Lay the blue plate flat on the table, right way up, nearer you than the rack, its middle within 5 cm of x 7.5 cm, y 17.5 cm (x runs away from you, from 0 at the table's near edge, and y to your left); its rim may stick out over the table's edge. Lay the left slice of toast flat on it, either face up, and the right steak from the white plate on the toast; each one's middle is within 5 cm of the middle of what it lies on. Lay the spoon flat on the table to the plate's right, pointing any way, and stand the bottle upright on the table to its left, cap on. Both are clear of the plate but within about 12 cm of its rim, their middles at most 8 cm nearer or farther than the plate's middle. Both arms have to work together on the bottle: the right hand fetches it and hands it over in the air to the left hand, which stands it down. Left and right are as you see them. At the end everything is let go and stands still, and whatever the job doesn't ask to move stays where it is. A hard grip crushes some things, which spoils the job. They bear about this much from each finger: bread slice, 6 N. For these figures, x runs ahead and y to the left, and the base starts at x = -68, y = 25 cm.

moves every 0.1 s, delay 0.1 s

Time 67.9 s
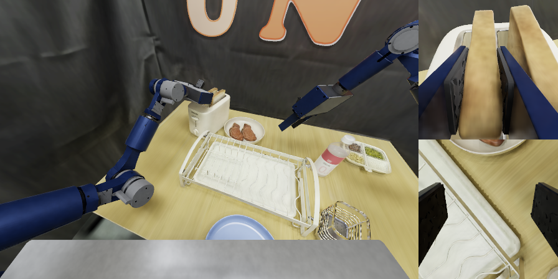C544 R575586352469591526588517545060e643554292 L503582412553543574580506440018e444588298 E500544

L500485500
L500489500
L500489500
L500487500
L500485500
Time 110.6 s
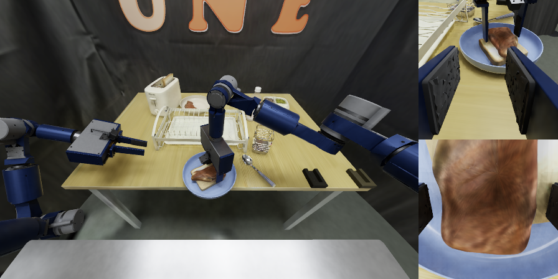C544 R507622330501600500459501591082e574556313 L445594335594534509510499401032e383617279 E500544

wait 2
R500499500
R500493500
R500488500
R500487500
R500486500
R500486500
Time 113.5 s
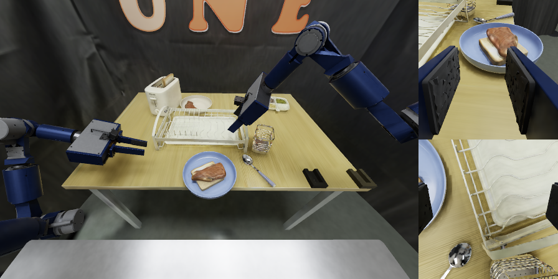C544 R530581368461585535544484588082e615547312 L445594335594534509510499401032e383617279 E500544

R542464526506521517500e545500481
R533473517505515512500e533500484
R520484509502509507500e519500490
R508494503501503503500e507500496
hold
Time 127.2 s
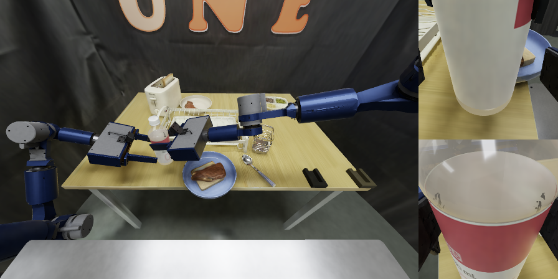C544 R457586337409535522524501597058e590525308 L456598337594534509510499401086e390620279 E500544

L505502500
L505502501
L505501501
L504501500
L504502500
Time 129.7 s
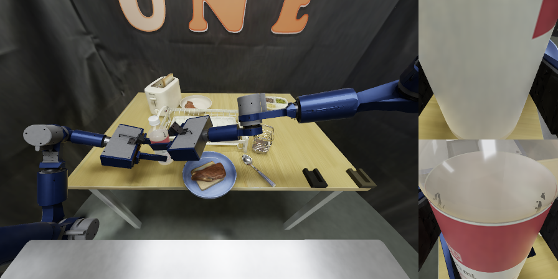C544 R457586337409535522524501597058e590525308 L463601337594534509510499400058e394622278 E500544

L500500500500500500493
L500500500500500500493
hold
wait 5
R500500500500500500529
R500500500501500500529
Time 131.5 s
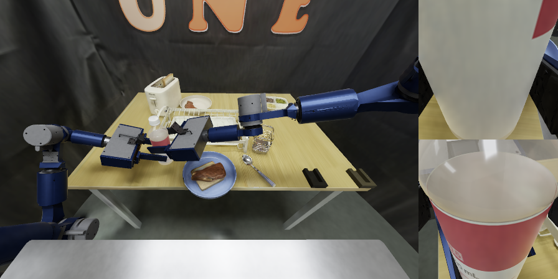C544 R457586337409535523525501597086e591525309 L463601337594534509510499400058e394622278 E500544

R513495497 L498508500
R512495497 L498510500
R512495497 L498511500
R512495497 L498511500
R507497499 L499506500
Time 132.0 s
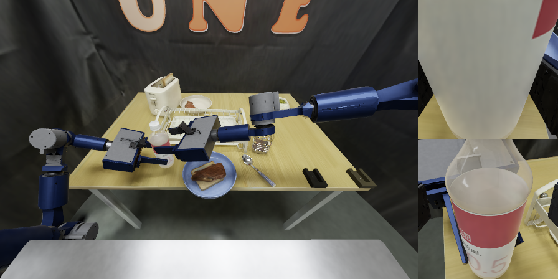C544 R464584335409535523525501597086e598523308 L463606337594534509509500400058e394624275 E500544

R505498499 L499506500
R507497498 L499509500
R507497498 L499510500
R507497499 L498508500
R506498499 L498507500
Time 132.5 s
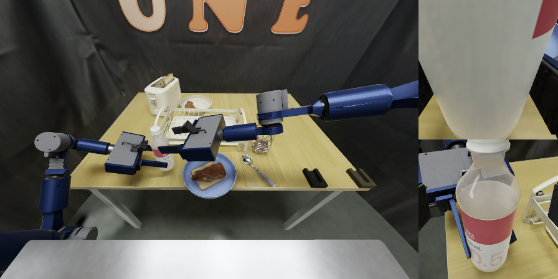C544 R468582334409535523525501597086e601522307 L462611337594534509509500400058e394626273 E500544

R505498498 L499507500
R505498498 L499506500
R504499499 L499505500
R502499500 L500505500
R502499500 L500505500
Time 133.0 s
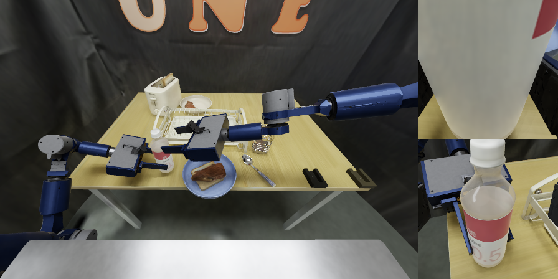C544 R470582334409535523525501597086e604521306 L461613337594534509509499400058e394626272 E500544

R502499500 L499504500
L500504500
R501500499 L500504500
R502499499 L499504500
R502499500 L499503500
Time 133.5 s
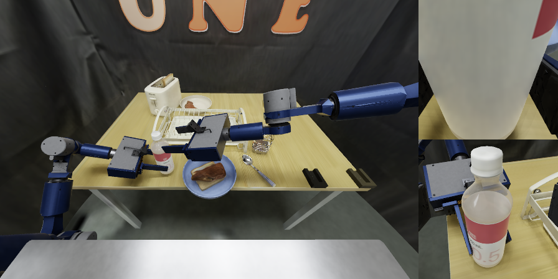C544 R470581333409535523525501597086e604521306 L461616337594534509509499400058e394627271 E500544

R502499500 L500503500
L500504500
L500504500
L500503500
L500503500
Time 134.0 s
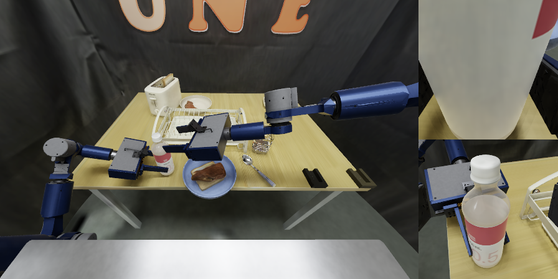C544 R471581334409535523525501597086e605520306 L461618337594534509509499400058e394627270 E500544

L500503500
hold
hold
hold
hold
L500500500500500500529
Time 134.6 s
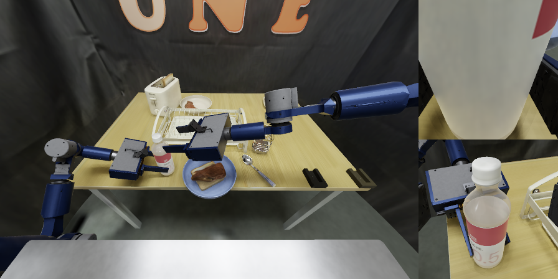C544 R471581333409535523525501597086e605520306 L461618337594534509510500400058e394628269 E500544

L500500500500500500529
L500500500500500500509
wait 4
L499499500
L494497499
L489496499
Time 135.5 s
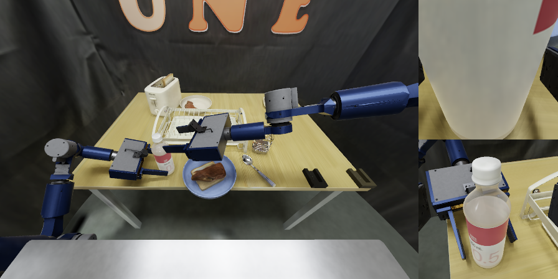C544 R471581333409535523525501597086e605520306 L460618337594534509510499400086e394628269 E500544

L488496499
L489496499
L490496500
L491496500
L492497499
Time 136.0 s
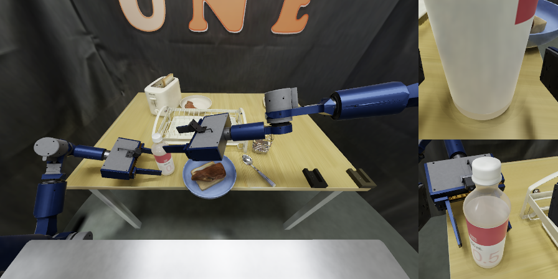C544 R471581333409535523525501597086e605520306 L455617336594534509510499400086e391627269 E500544

L494498499
L494498499
L494498500
L495497500
L495497499
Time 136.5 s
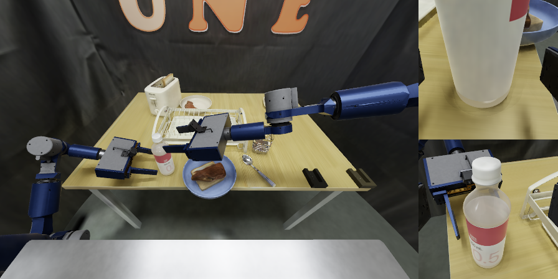C544 R471581333409535523525501597086e605520306 L452615336594534509510499400086e389626270 E500544

L495498499
L496499500
L496499500
L496498500
L496498500
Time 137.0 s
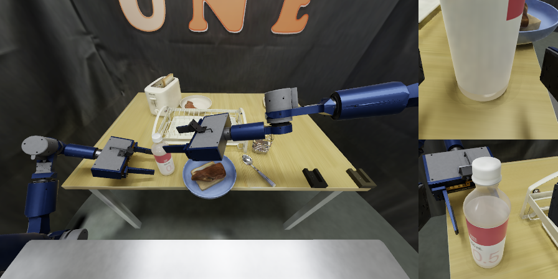C544 R471581333409535523525501597086e605520306 L449615336594534509510499400086e387625270 E500544

L496498499
L497499499
L497499500
L496498500
L496498500
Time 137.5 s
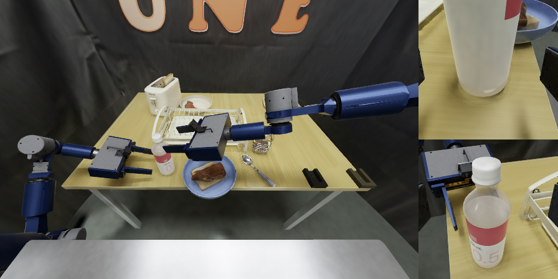C544 R471581333409535523525501597086e605520306 L447614336594534509510499400086e386625270 E500544

L496498500
L497499500
hold
hold
hold
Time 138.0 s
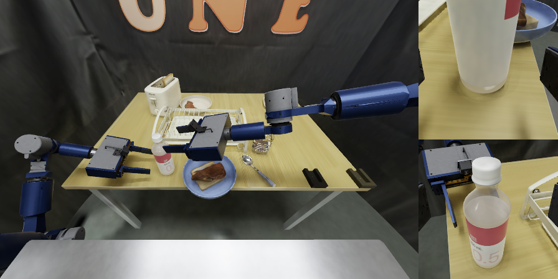C544 R471581333409535523525501597086e605520306 L446614336594534509510499400086e386625270 E500544

hold
hold
hold
hold
hold
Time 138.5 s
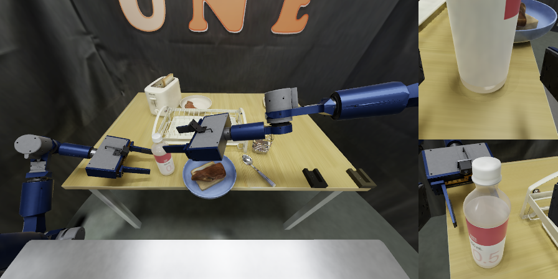C544 R471581333409535523525501597086e605520306 L446613336594534509510499400086e386625270 E500544

hold
hold
hold
hold
hold
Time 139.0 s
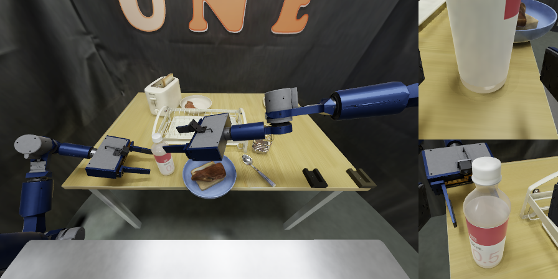C544 R471581333409535523525501597086e605520306 L446613336594534509510499400086e385625270 E500544

done
